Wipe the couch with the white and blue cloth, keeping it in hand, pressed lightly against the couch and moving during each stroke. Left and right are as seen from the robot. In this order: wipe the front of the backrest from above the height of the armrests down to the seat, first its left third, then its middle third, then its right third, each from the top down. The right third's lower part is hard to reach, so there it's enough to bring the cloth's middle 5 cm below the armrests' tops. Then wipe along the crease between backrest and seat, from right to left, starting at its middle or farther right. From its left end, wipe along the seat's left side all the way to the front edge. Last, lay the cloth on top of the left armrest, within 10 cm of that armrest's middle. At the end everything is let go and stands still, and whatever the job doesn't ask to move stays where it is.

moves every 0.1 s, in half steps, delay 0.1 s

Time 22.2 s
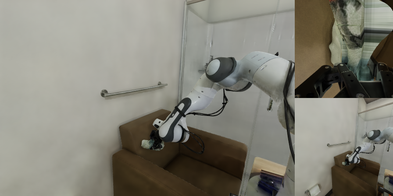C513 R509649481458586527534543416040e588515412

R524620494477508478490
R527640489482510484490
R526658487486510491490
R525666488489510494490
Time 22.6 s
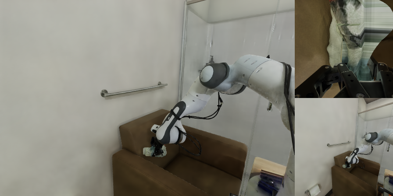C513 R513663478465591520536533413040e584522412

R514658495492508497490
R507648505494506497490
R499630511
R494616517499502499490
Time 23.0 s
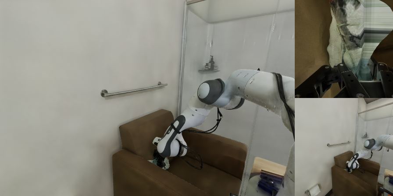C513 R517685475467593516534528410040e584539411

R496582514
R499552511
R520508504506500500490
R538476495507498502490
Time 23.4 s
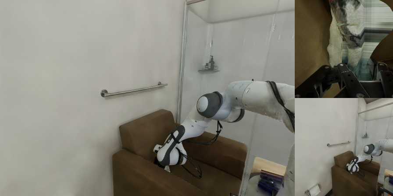C513 R519695474467593516534528410040e584549409

R552442498511498503490
R562420497514498504490
R557374516517496504490
R548336529518494505490
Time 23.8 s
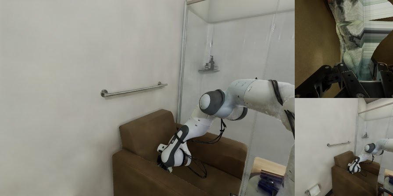C513 R525689478465590525533537413040e589544412

R540294550522492507490
R541264563526492508490
R541266566526492508490
R541280563525490510490
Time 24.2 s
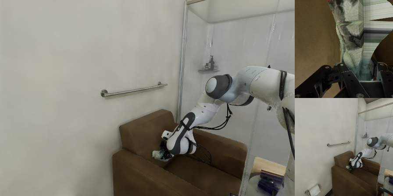C513 R529655495458582539533554422040e599525416

R529310565524490511490
R518334570522490512490
R501384561516494512490
R486426550512494511490
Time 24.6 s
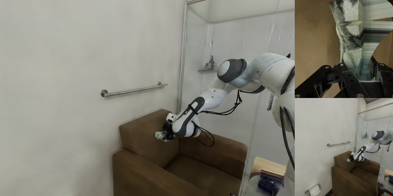C513 R532632507452574547531565431040e608515416

R473478535507496507490
R464512532505496506490
R469540523
R478556517
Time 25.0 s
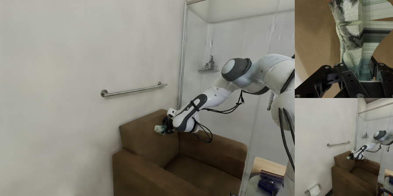C513 R529629512448570549530569434040e611516416

R491568505493500493490
R499576501487502485490
R504584502481502474490
R511582503478506466490
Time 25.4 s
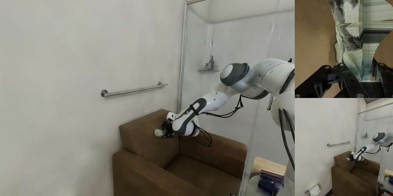C513 R531641509453577543536561430039e606521417

R513586496472508460490
R513588488468512456490
R516596482473512465490
R517604480480514475490e434554487
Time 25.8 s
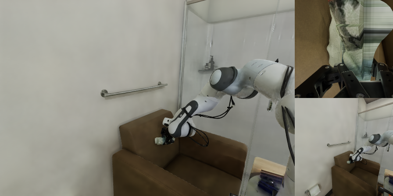C513 R533654507469589533545545423039e597524416

R518624475487514485490
R520652468488516489490
R510662469490516495490
R498658474494514500490
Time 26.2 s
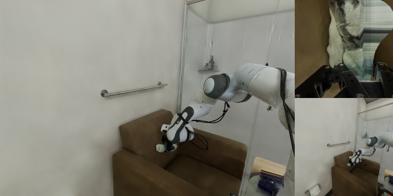C513 R537674500476593528543536417039e591536414

R484642482496516504490
R476630492497516506490
R476600497498516507490
R479578503498516510490
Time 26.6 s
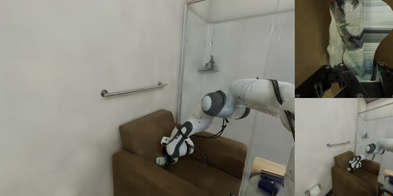C513 R537692495476593526540534415039e590550411

R504530507505512509490
R526490511510506508490
R553446520514500506490
R573416521518496505490
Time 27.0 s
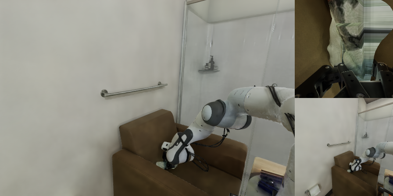C513 R540694497473591532536541416039e594555410

R575386532518492505490
R567366539515488505490
R560340557515486505490
R553320568514486506490
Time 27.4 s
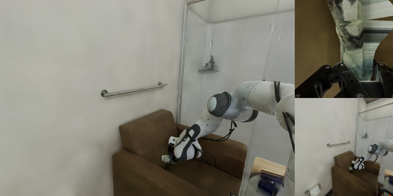C513 R550677508469585542538551423039e604545414

R549308577514486506490
R546306580514486506490
R536326573512486508490
R525346566510486508490
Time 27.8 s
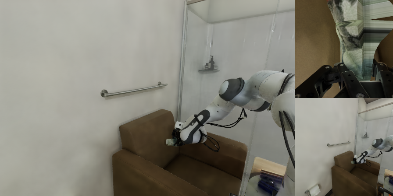C513 R558649526462579549539562432039e617534417

R507370564509486510490
R490384566511486515490
R480410561509488513490
R476432560509492510490
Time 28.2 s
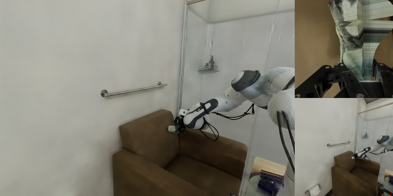C513 R559631536455573551539568438039e626530416

R478468539507496507490
R479494519
R480508505
R483508499
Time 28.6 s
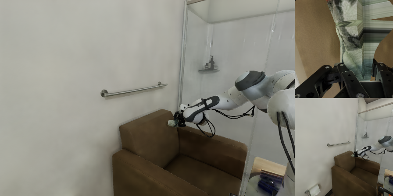C513 R559627540453570553537571440039e628532416

R486504499
R487500501
R490498501
R493498501
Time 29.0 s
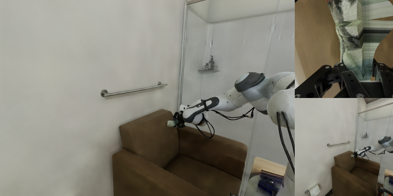C513 R557627540452570553537571440039e628533416

hold
hold
hold
hold
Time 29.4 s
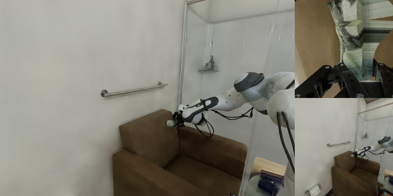C513 R557628540452570553538571440039e626534416

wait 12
R494506505
R487512512
R479524522500500503490
R470536530
R479548524500500500490
R488558516499500499490
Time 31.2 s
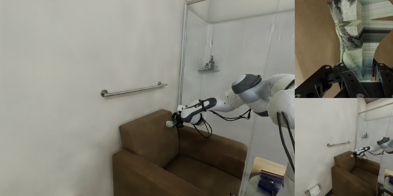C513 R554630542452571552538570440039e624536416

R501572501492500488490
R505590490485500481490e436530501
R506606486480504469490
R505602490478508461490
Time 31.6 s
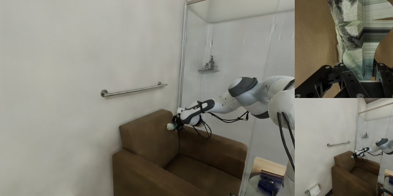C513 R558644540461581545545559433039e616540416

R505596487481508461490
R511596485482510465490
R514612477487510477490
R519636467492510485490
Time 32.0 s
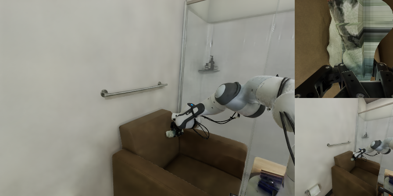C513 R559654538479590539552544427039e606546415

R512644454495510494490
R503646443496510498490
R481632434495510507490
R462610434497512511490
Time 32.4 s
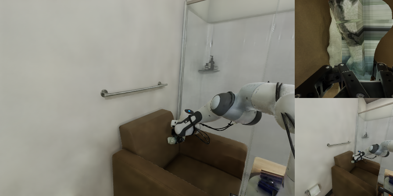C513 R561671531483591537550540423038e602555412

R448592431496514517490
R437582425495516518490
R428576417492516521490e468522486
R418576407490514522490e468516489
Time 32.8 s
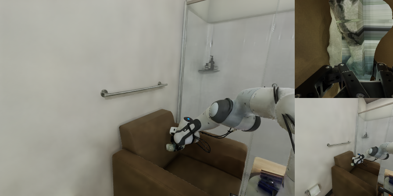C513 R557680524481591536542541419038e600559410

R411572399489512524490
R407566398487510525490
R400560393486512523490
R396554392485512525490
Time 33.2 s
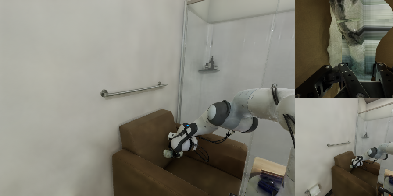C513 R549689513476592532534539414038e597561409

R392550387483512523490
R387546384482512525490
R387540384480510523490
R385536385481510520490
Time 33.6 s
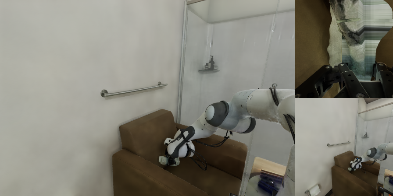C513 R538696499471592525526533409038e594561408

R388530388478512517490e457498488
R389528390475512514490
R392520393471512513490
R395514396468510510490
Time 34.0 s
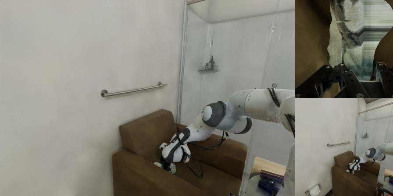C513 R528701486468593517519524405038e589561407

R403512391463514510490
R409512382457516509490
R432514381456518508490
R452514382456522505490
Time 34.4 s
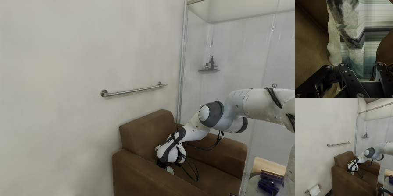C513 R520702476468595505513509401037e585560406

R493516385458522498490e481462509
R530518387459520491490e485452513
R571520376460516482490
R604524365460514477490
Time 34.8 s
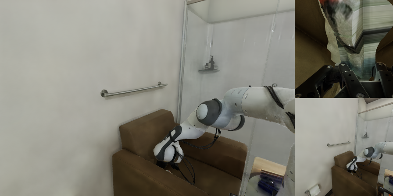C513 R518702467469595494503495400036e583556406

R632526354459514473490
R648526344459514470490
R659526336458514465490
R666524328458514465490
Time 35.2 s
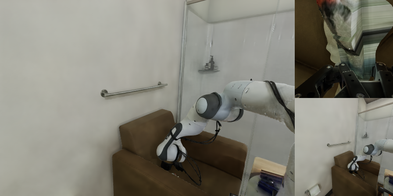C513 R531703456479596484496483402036e582548409

R670524324456512464490
R669522323459512464490
R666520325461510466490
R663518325465508467490
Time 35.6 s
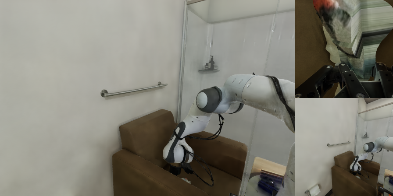C513 R549704442493595471488471405036e583541411

R661516327466506469490
R660514328467506470490
R661514327467504473490
R660514328469504474490
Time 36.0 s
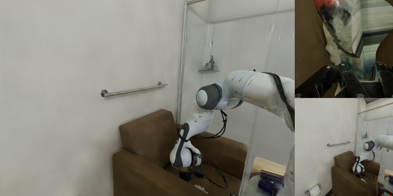C513 R567704427504592461482463409036e583537411

R651514336471502477490
R642514341473502482490
R631512349475500487490
R622510354478498493490
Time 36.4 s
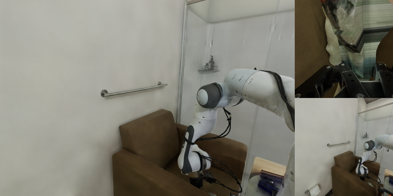C513 R584704414512588454478457413037e584535412

R601510373480496499490
R582508391484494503490
R549510417490496507490
R524510437493496507490
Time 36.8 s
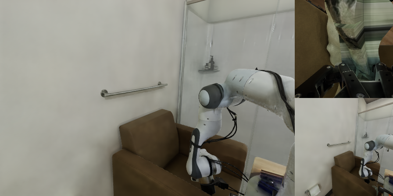C513 R597704402514584448477452416036e587536413

R509508451494496508490
R504508456495496507490
R505508458495496507490
R504508456495496507490
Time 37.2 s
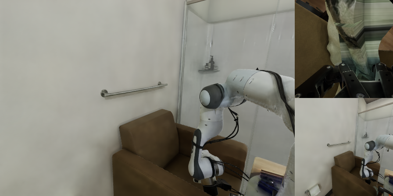C513 R598704401514584448478451416036e588536413

R502508460495498507490
R499506472497500506490
R495504486
R495504494
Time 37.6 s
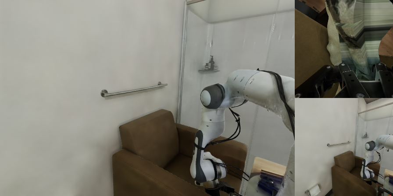C513 R599705397513583446480449416036e589536414

R494504497
R494504500
R496502501
R496502501
R489474521503492506490
R484448542504486513490
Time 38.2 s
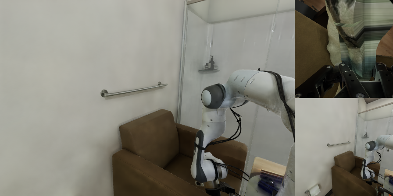C513 R599705396513583446481449416036e590535414

R470394574509474522490
R457346601511466527490
R445308604510460529490
R439286590507456526490
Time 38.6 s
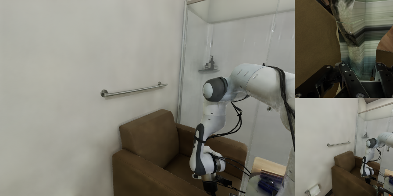C513 R591690411509588454504453412036e592520413

R436270569503452521490
R435262556499448517490
R434270552499446514490
R435282551499446511490
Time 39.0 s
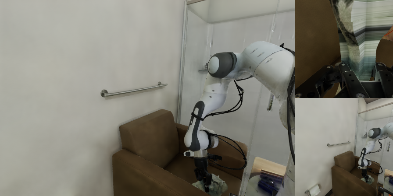C513 R580664421510590458529457415036e592499408

R426310543501446504490
R415338534501446499490
R389366512502446490490
R366384495502448485490
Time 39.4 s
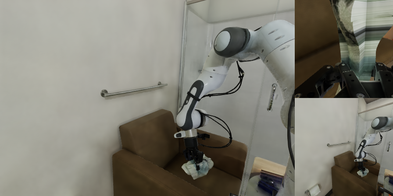C513 R564639428519591464556460428036e587482397

R361414486499456482490
R366438484497466479490
R382468483494478478490
R395492485492486480490
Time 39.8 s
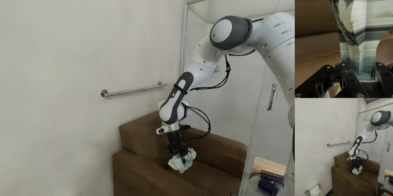C513 R543631423532589468567455441036e577481392

R404514490491492481490
R410526493491494481490
R411532500491496481490
R409534507492498480490
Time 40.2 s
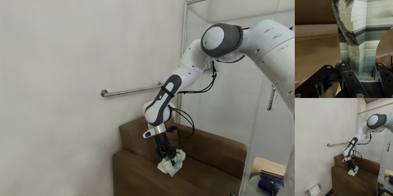C513 R530636419538585465567448447036e569490392

R416530511495500483490
R420526513497500484490
R429520514498502486490
R433518509498504489490
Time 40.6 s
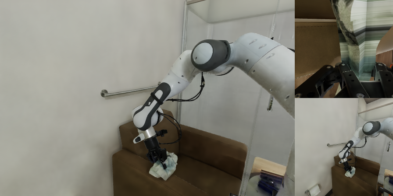C513 R522640420543583464566444449036e563499394

R443512506499504490490
R450506505499504493490
R460498504500504494490
R467494503500504494490
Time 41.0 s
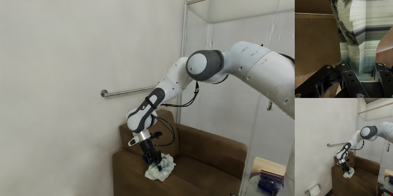C513 R517643421545581463564442450036e560507394

R470492503
R472492501
R474490502
R474490502
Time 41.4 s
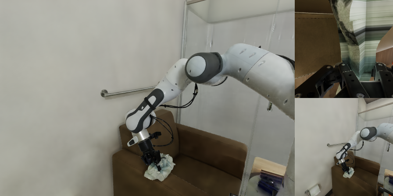C513 R516643421545581462563441449036e559509394

R477492499
R485494498
R494496497
hold
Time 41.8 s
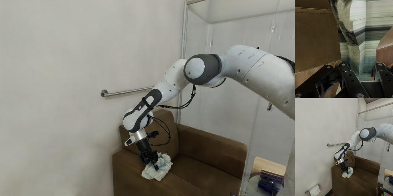C513 R513642421546581463563441449036e558510393

R506496500
R506496500
R506496500
R506498500
